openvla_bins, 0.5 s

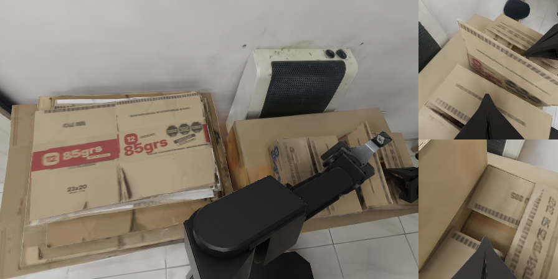R 525 96 692, -38 -27 89, 88 -39 26, 0. L 379 50 634, 58 -11 81, 59 74 -32, 0. Camera 733, 11 -39 -92

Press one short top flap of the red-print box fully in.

128 129 134 124 135 137 0 127 126 129 135 126 138 0
